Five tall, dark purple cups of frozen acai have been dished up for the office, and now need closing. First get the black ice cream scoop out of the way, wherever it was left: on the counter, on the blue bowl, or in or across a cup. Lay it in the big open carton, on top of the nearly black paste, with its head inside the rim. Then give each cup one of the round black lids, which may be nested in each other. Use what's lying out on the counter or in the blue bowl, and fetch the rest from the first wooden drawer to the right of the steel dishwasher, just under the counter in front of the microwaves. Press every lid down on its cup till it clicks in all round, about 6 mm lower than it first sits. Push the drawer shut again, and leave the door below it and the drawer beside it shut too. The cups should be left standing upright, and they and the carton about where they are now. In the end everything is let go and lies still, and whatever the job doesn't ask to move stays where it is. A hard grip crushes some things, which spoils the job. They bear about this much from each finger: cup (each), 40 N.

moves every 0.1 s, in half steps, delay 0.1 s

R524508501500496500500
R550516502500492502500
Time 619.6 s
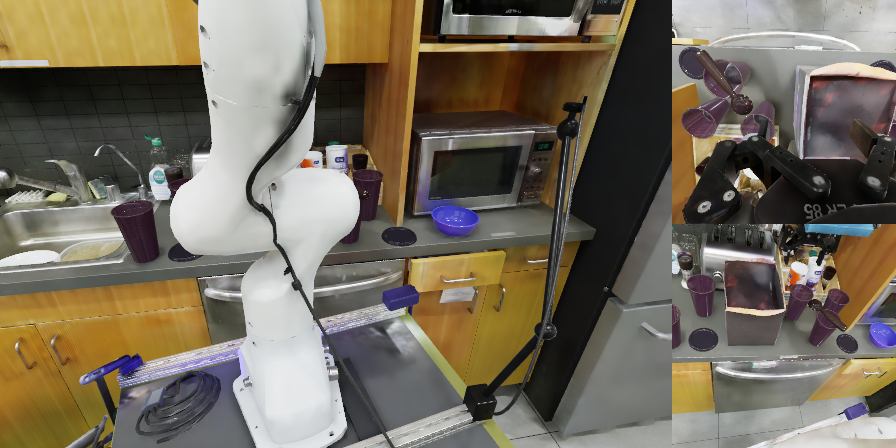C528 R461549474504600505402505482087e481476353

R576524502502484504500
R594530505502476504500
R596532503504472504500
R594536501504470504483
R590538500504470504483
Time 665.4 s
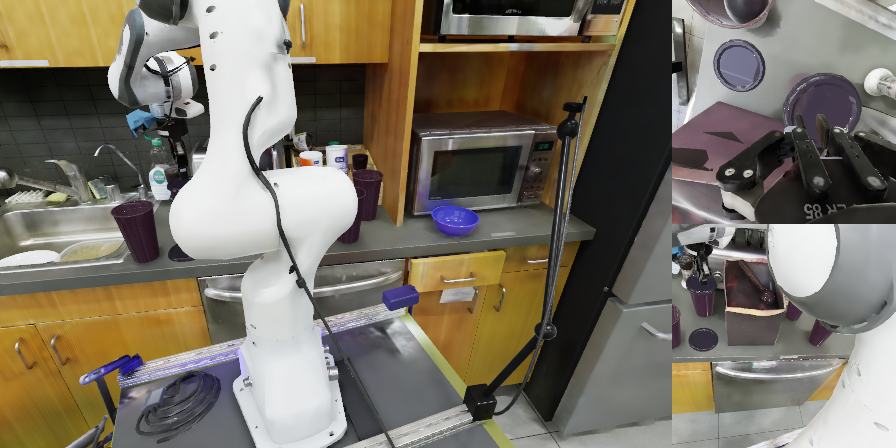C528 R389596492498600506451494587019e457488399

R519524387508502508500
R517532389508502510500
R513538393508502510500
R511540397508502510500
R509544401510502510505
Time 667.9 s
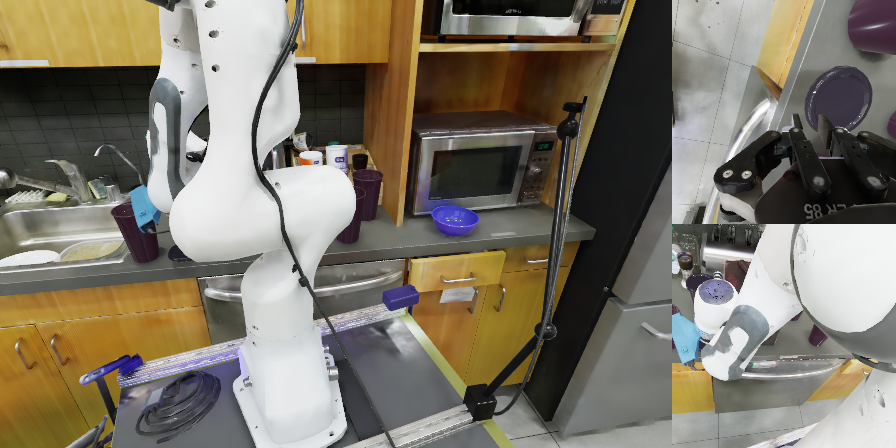C528 R402631451488597521453476585025e460483389

R485510513
R485508513
R486508511
R486508511
R488508509
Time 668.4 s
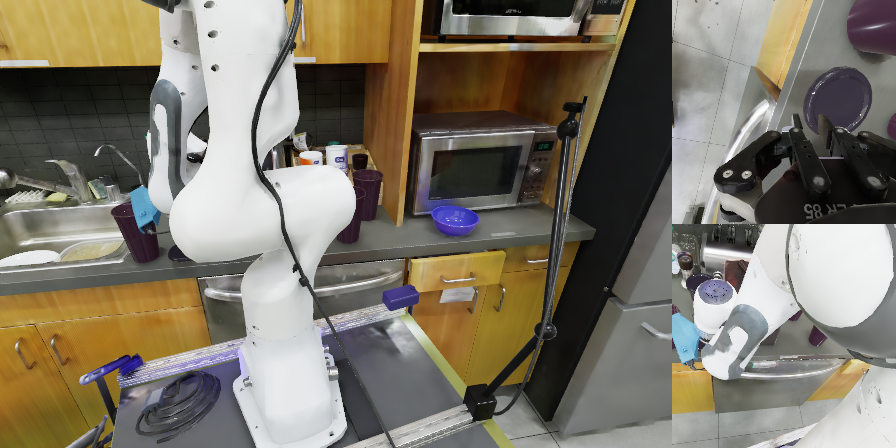C528 R401632452488597521452476585025e459483391

R492508506
R496504504
hold
hold
hold
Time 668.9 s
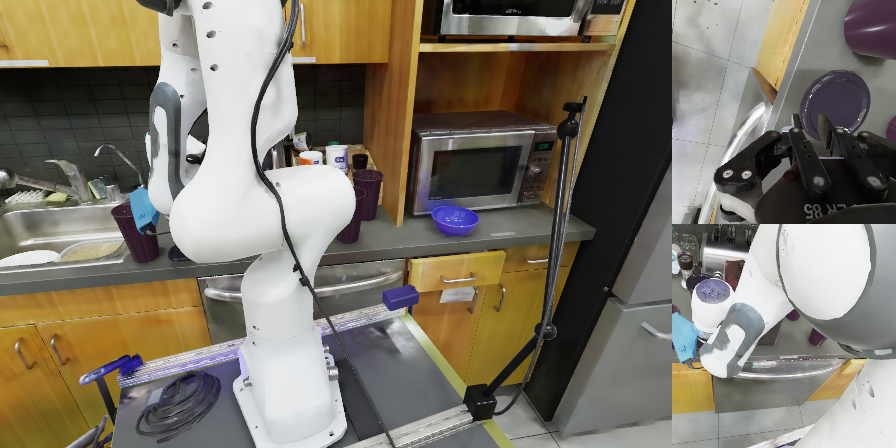C528 R400633453488597521452476585025e458484392

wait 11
R504500498
R504500498
R504500496
hold
hold
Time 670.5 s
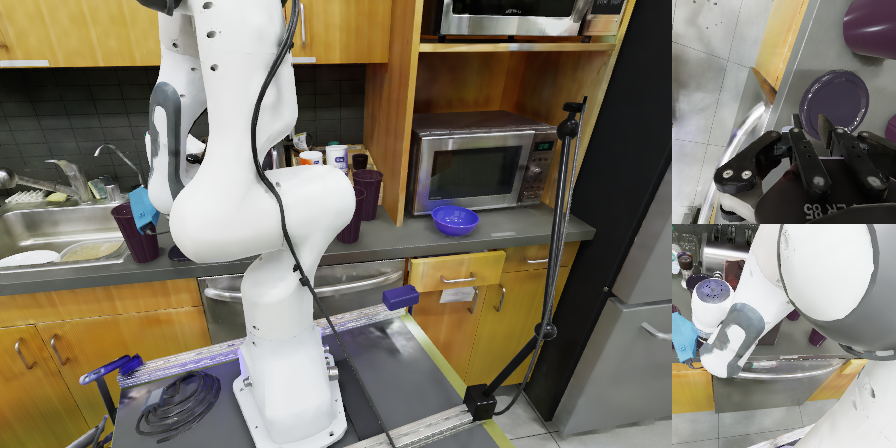C528 R400633453488597521452476585025e458484392

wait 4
R498514504
R498526506
R496534508
R492538506
R484534509
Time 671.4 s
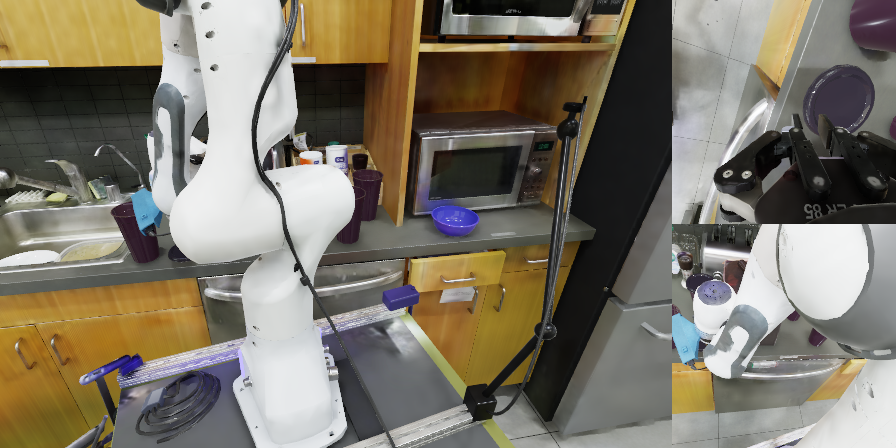C528 R402634453490597521452477585025e458484392

R481534511
R479532513
R479534513
R481536513
R481532511
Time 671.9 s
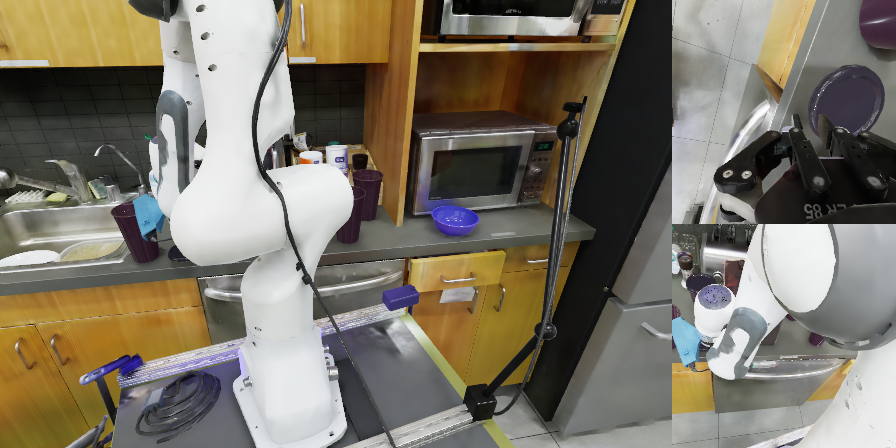C528 R402637453490597521452477585025e455486395

R481526511
R481520511
R482516511
R482514511
R484514509
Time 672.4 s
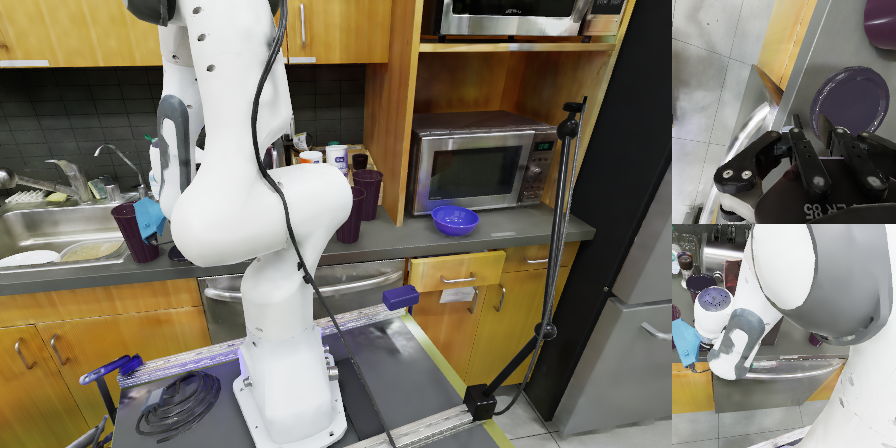C528 R401639453490597521452477585025e454487396

R486514507
R490514504
R496512500
R500512498
R502512496
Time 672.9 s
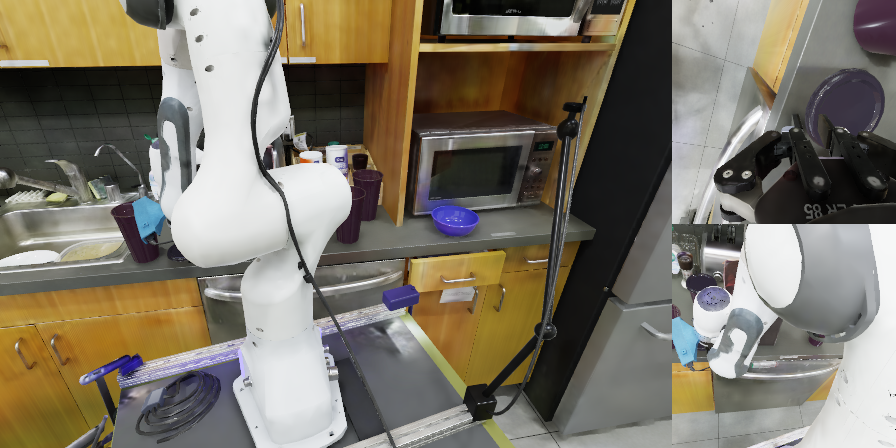C528 R399640455488597522452475584025e452488398

R502510496
R500500500
hold
hold
hold
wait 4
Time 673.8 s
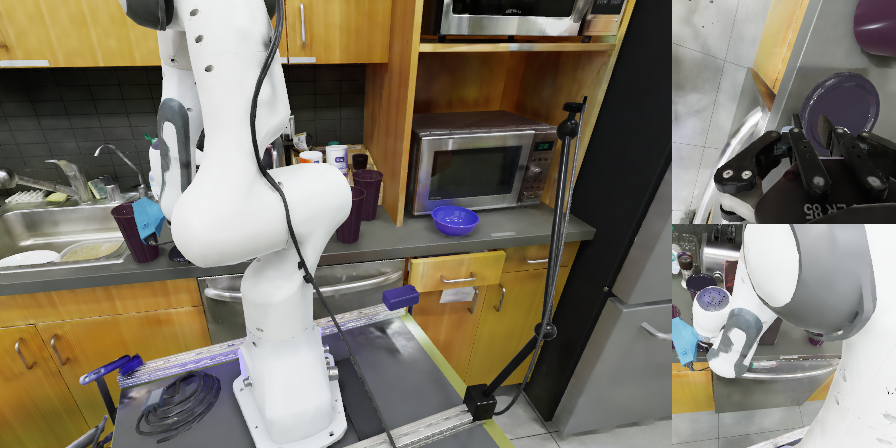C528 R399640455488597521453475585025e452489398

R504500498
R504500498
R504500498
R504500498
R504500498
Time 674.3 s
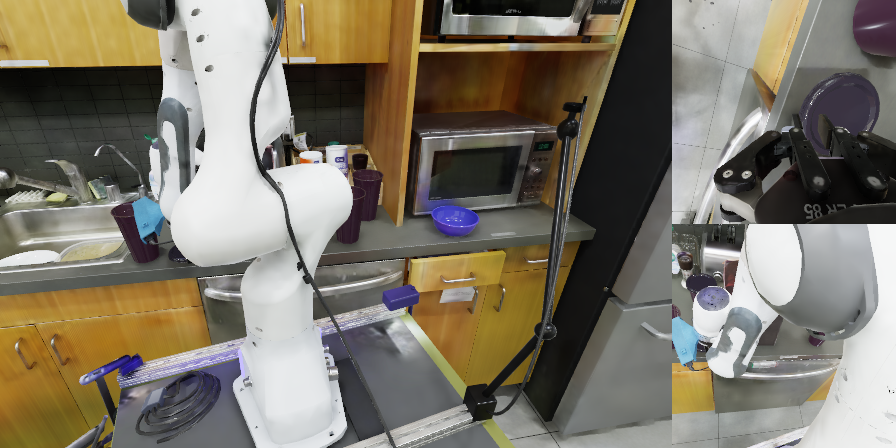C528 R399640455488597521453476585025e452489398

R506502498502500498476
R506502498502500498476
R506502498502500500479
R506502496500500500487
R506502496500500500487
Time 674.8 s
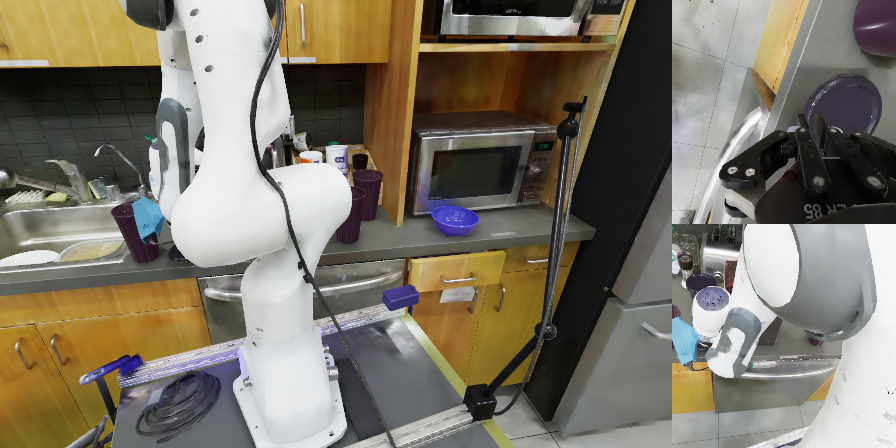C528 R399640455488597521452476584013e452489398

R506502496500500500487
R506502496
R506502496
R506502496
R506502496
R506502496
R506502496
R504496498
R502490498
R504478494
R508464490
R511446481
R517428475
R519434479
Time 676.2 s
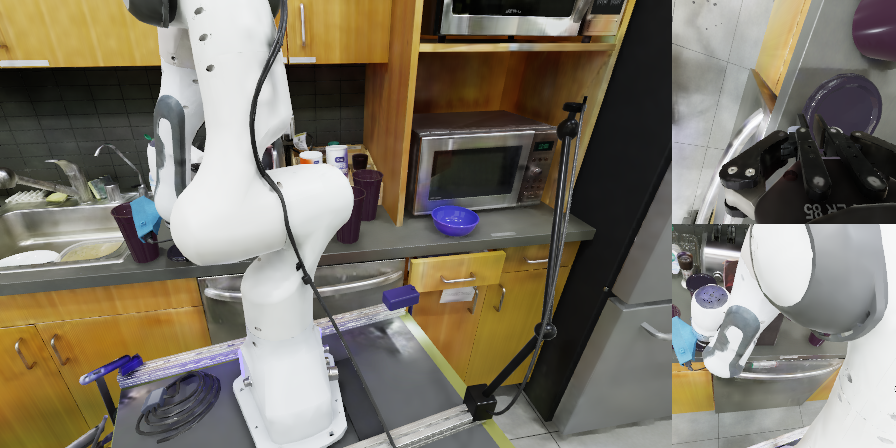C528 R398639454488597520452477585013e454488397

R521448483
R519462489
R516474493
R514480495
R512480497
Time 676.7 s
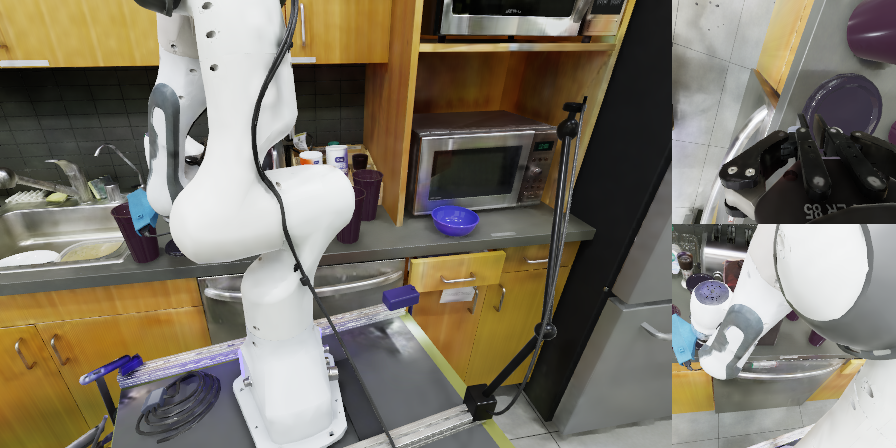C528 R399634452488597520452477585013e458484392

R510482498
R506484498
R504490498
R502496500
hold
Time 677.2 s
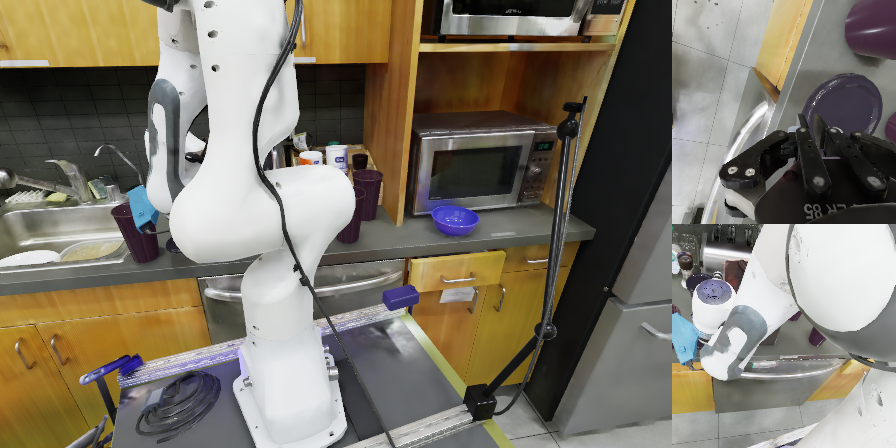C528 R401631452488597521452476584013e459483390

R498504502
R498504502
R496504502
R496504502
R496504502
R496504502
R498504502
R498504502
R498504502
R496504502
R496502502
R496502504
R496500504
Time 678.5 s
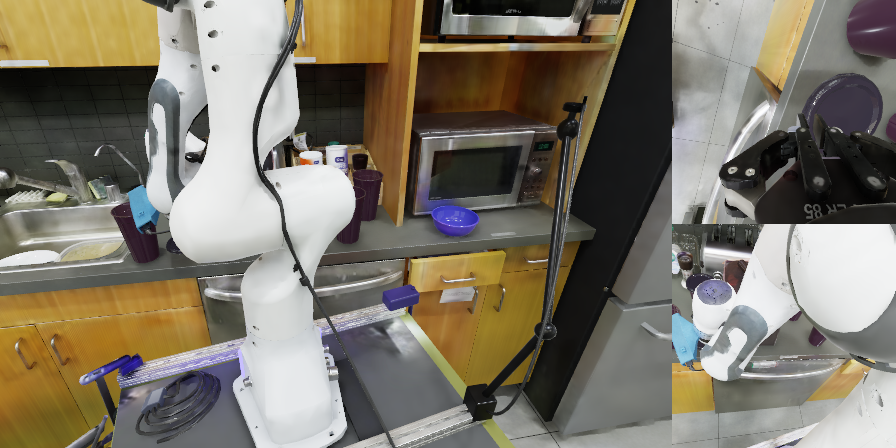C528 R401631451488597521452476585013e459483389

hold
hold
hold
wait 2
R503478486
R509456474
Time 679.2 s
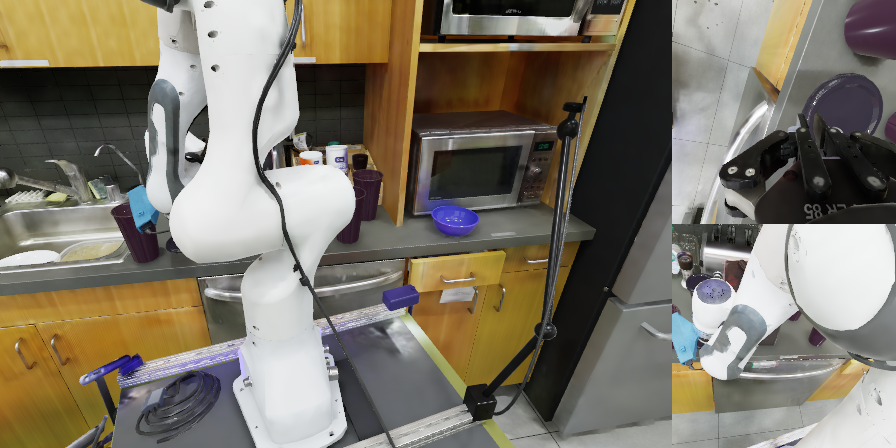C528 R400631452488597521452476585013e459483389

R511424445
R518398419
R519388393502500496490
R520388377
R517382387
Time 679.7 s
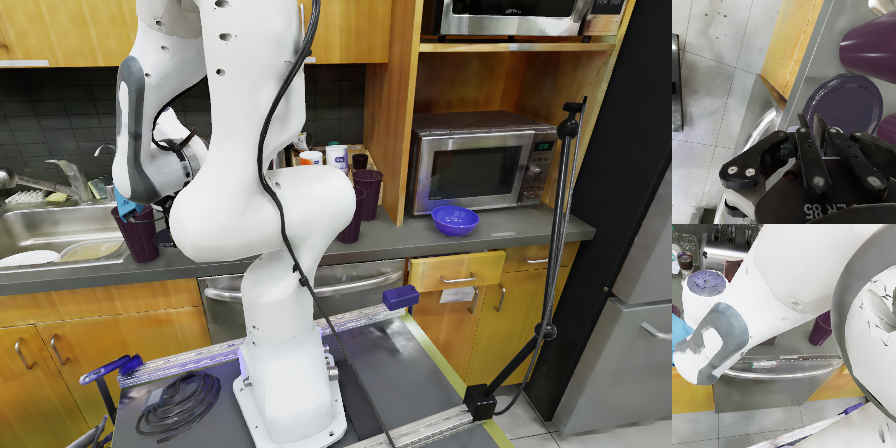C528 R397620442487597518453478585013e464478375

R515378403502500496490
R511380469
R503384526
R487408561
R467430574
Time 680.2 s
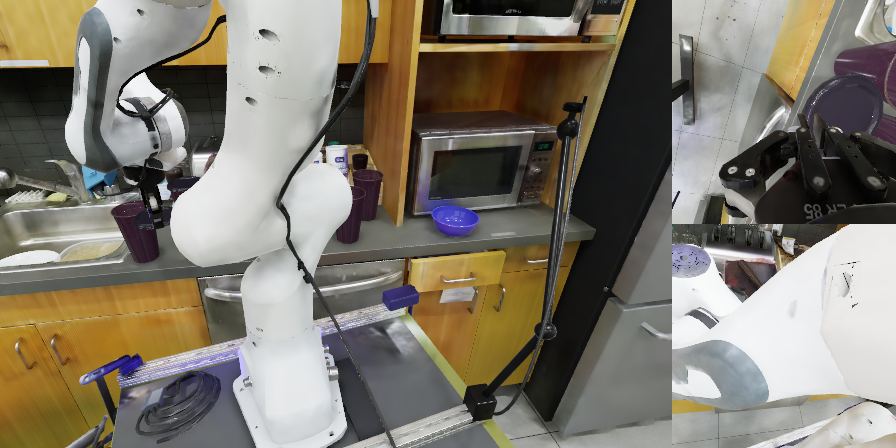C528 R396599433489597520451477584013e476476353

R457452572496502498490
R449470567494502496490
R447484563494502496490
R449492557496502496490
R456496550498502494490
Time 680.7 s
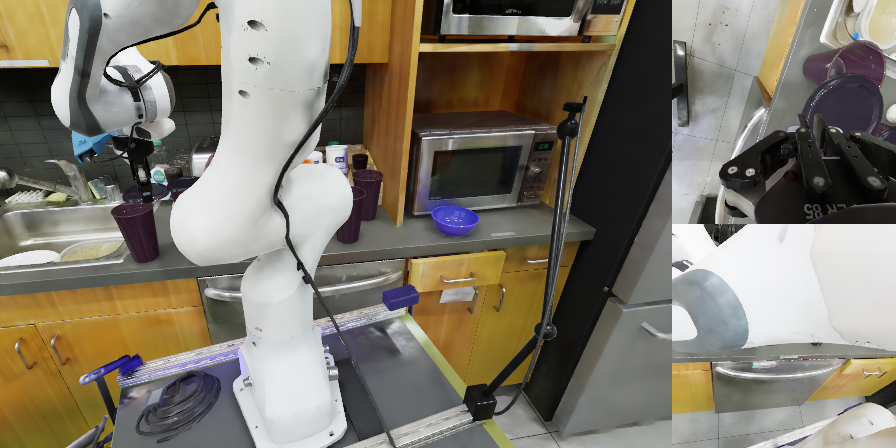C528 R387590443488597519452478585013e473476358

R468498542498502494490
R476504533500502494490
R481508527
R487510523500504496490
R489510521500506496490
